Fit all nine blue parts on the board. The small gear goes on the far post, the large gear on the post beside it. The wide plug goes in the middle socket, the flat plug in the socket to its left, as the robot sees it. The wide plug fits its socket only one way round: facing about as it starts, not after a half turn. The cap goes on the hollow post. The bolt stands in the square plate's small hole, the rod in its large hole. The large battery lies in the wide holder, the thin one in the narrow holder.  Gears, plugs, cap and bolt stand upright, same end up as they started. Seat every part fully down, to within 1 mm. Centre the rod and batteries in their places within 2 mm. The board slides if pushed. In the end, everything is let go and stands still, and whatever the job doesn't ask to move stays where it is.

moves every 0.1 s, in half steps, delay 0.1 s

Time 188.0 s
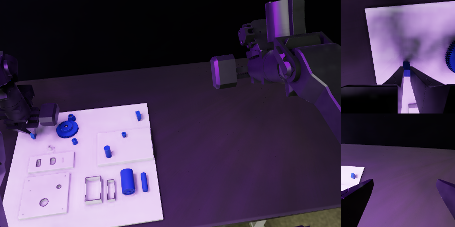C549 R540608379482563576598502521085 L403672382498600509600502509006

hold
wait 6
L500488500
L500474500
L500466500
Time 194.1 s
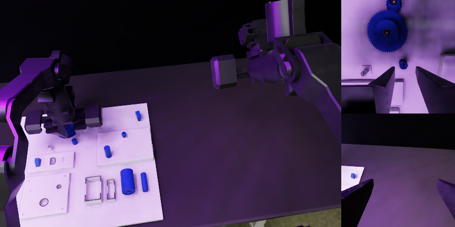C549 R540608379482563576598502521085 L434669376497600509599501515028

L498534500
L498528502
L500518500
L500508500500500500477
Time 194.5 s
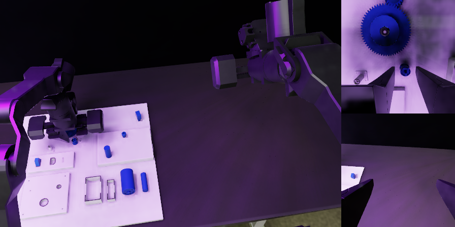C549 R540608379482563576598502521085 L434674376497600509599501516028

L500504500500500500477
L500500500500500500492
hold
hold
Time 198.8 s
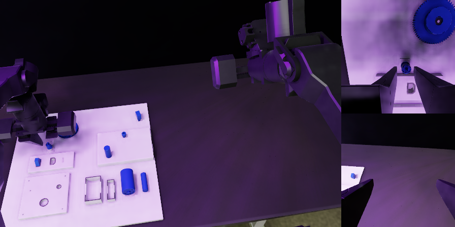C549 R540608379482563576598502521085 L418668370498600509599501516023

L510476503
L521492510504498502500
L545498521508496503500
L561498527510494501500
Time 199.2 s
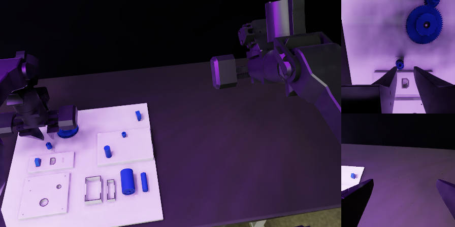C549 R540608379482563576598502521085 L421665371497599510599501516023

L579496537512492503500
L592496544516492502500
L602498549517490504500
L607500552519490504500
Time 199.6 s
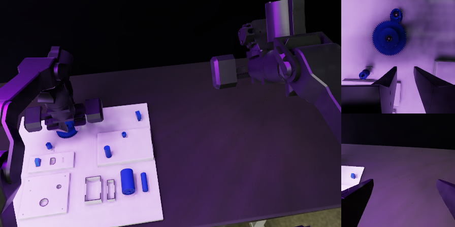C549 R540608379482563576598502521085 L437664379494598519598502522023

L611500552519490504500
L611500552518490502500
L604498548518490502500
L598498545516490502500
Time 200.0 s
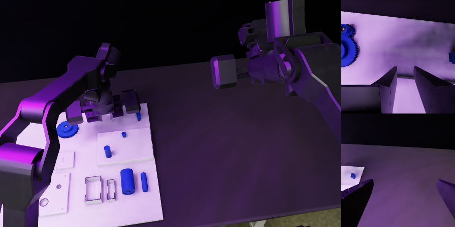C549 R540608379482563576598502521085 L459665390490595530596502528023

L583500541514490502500
L573498536512492503500
L549502523508494501500
L532500514506496501500
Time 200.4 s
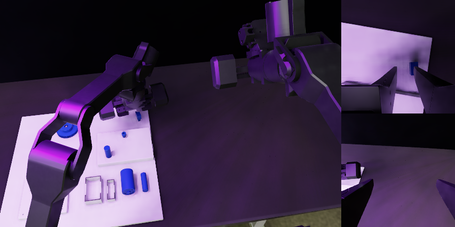C549 R540608379482563576598502521085 L475666397486591538594501534023

L513500507
L504500504
hold
hold
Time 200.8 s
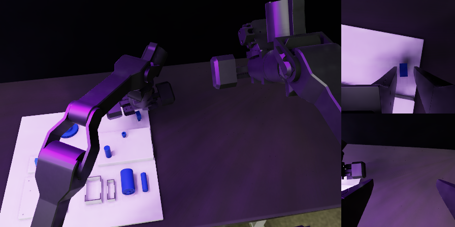C549 R540608379482563576598502521085 L478666399485590540594501535023

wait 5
L498504500500498500500
L498512500500494500500
L498522500
L500528500
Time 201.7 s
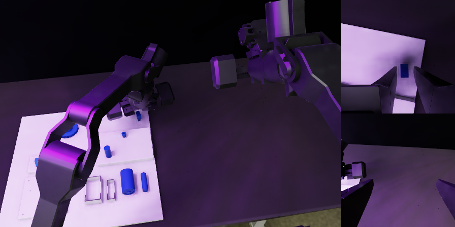C549 R540608379482563576598502521085 L477668399483590539593501537023

L502522500
L502514500
L502506500500498500477
L500502500500498500477
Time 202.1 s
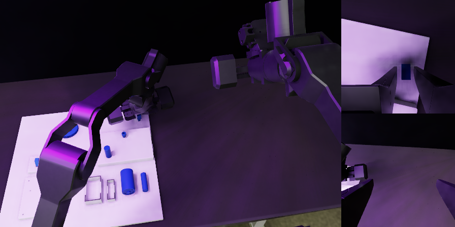C549 R540608379482563576598502521085 L477671399483590539593501538017

L500498502500500500490
L500502500500500500492
L502500500500502500492
L502500498500500500492
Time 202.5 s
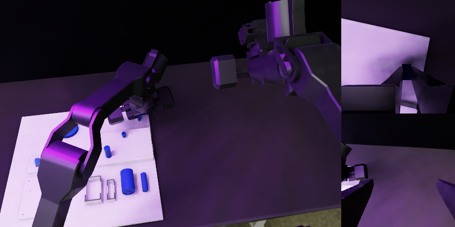C549 R540608379482563576598502521085 L477671399483590539592501538009

hold
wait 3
L500488500
L500474500
L500466500
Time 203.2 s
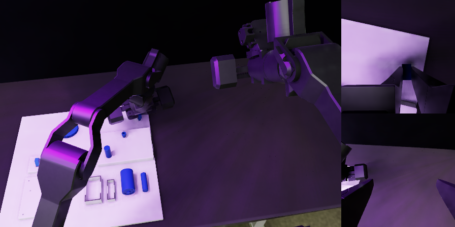C549 R540608379482563576598502521085 L477670399483590539592501538009

L500466498
L491480493500502500492
L479494488
L459504475500504500492
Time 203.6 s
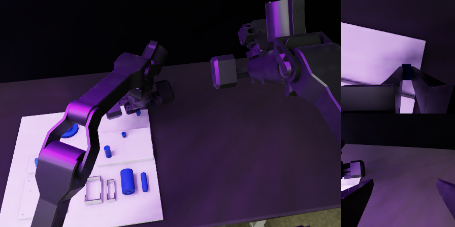C549 R540608379482563576598502521085 L476665398483590539593501538009

L444504464500508500492
L426504450500510500492
L417504443500510500492
L408506436500510502492
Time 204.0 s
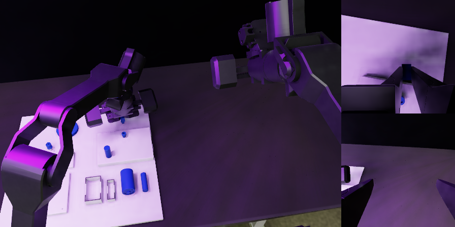C549 R540608379482563576598502521085 L464665390485590540594501533009

L402506433500512502492
L398506431500512502492
L398508431500512502492
L404508434500512502492
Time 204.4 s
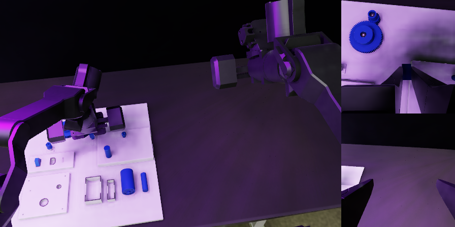C549 R540608379482563576598502521085 L444666376488590541597501526009

L408510436498510502492
L421506447500508500492
L432506453500508500492
L454502469500506500492
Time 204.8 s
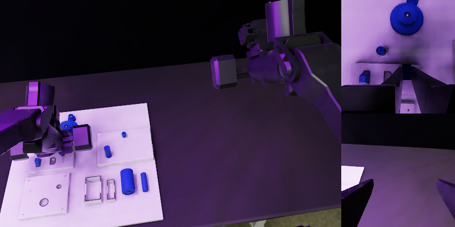C549 R540608379482563576598502521085 L427667364491591541598501519009

L469500479500504500492
L489500491
L496502496
hold
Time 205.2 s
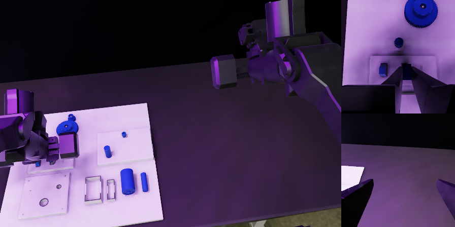C549 R540608379482563576598502521085 L422668360492591542599501517009

hold
hold
L500504498
L502508498
L500510500
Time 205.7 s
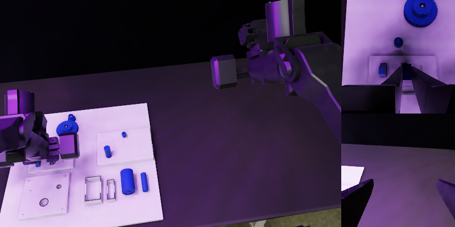C549 R540608379482563576598502521085 L422668360492591542599501516009

L500510500
L500512502
L500514500
L500514500
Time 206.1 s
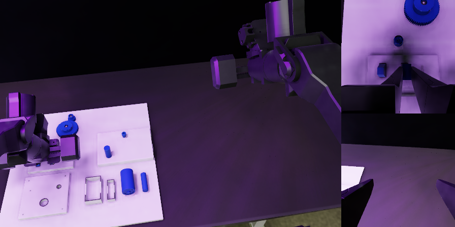C549 R540608379482563576598502521085 L422670360492590542599501516009

L500514500
L500508502
hold
hold
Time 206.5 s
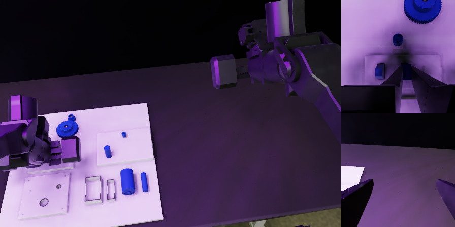C549 R540608379482563576598502521085 L422672360492590542599501516009

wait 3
L500502498500500500514
L500500500500500500514
L500500500498500500513
L500494500
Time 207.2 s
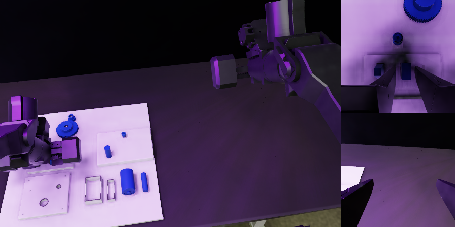C549 R540608379482563576598502521085 L422672360493591542599501516024

L500484500
L500474500
L498466500
L498466500
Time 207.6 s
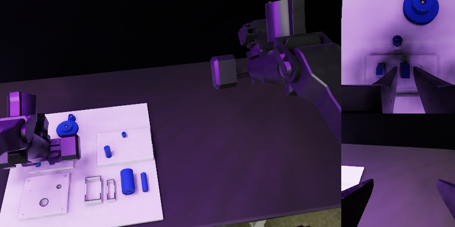C549 R540608379482563576598502521085 L422669360493591541599501516022

L515478506498500500506
L527490511496500498506
L557498522490500497500
L576500532486500498500
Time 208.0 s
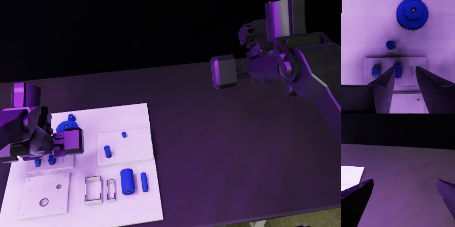C549 R540608379482563576598502521085 L426666362493592539599501516029

L599498541481500496500
L608500544479500496500
L612500546477500495500
L612500544477500495500
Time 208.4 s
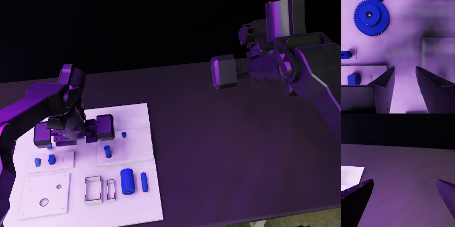C549 R540608379482563576598502521085 L446666370495596526599501516028

L599498539479500496500
L591498536481500496500
L563498527486500498500
L542500517490500499500
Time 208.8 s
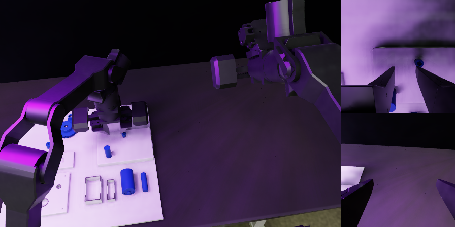C549 R540608379482563576598502521085 L465666378497599512599501515028

L519500508
L506498503
hold
hold
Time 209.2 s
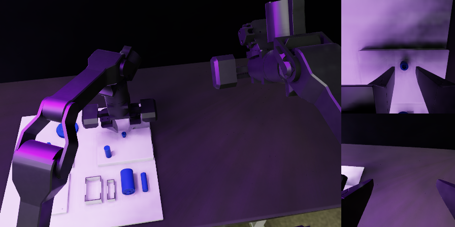C549 R540608379482563576598502521085 L469667379497600508599502515028

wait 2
L498506500
L498512500
L500518502
L500522502
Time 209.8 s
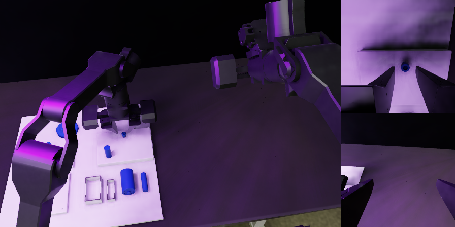C549 R540608379482563576598502521085 L469668379497600508599502515028

L500518500
L502514500
L500506502502500500477
L500504500500500500477
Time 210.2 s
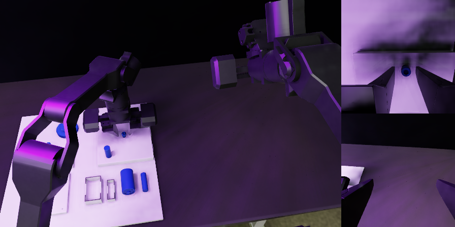C549 R540608379482563576598502521085 L469671379497600509599502515021

L500500500500500500492
hold
hold
hold
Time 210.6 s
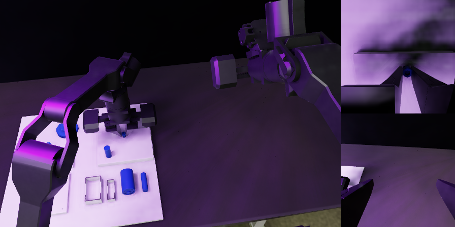C549 R540608379482563576598502521085 L468672379497600509599502516009

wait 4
L500476500
L500450498
L491428491
L482420480
L466450464
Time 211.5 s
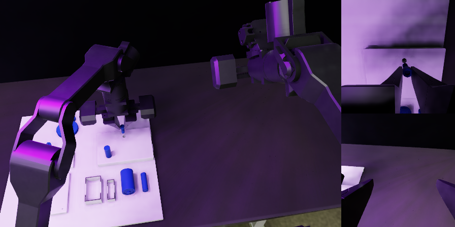C549 R540608379482563576598502521085 L468661378497600509599502516009

L452482451
L439506439
L430512432
L423520422
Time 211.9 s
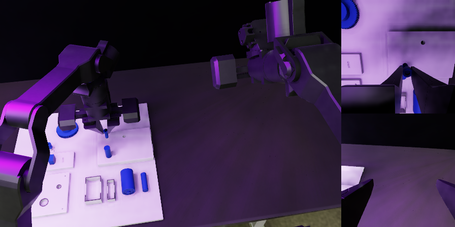C549 R540608379482563576598502521085 L457657368497600509599501516009

L420528421498500502491
L422534420
L425538424
L434536433
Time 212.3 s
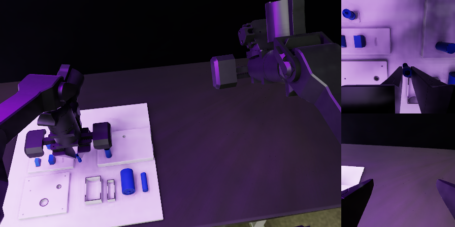C549 R540608379482563576598502521085 L442662352497600509599502516009

L441534440
L459524460
L473518473
L488508487
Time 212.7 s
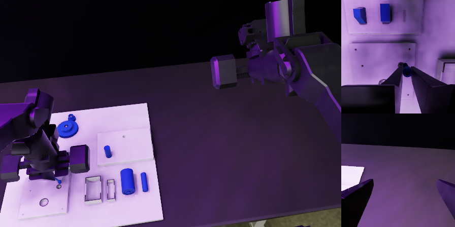C549 R540608379482563576598502521085 L432667341497600509599501516009

L495504494
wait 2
L502504500
L502508500
L500512500
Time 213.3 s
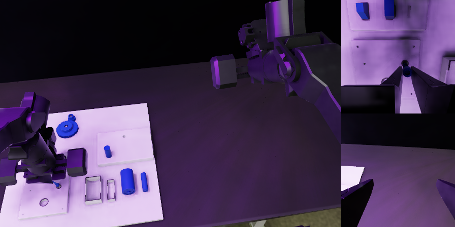C549 R540608379482563576598502521085 L431668340497600509599501516009

L500514500
L500510500
L500510500
L498506500
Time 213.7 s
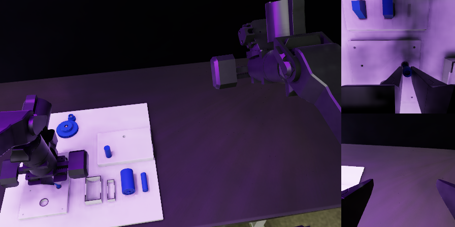C549 R540608379482563576598502521085 L431670340497600509599501516009

hold
hold
hold
L500508500
L500514500
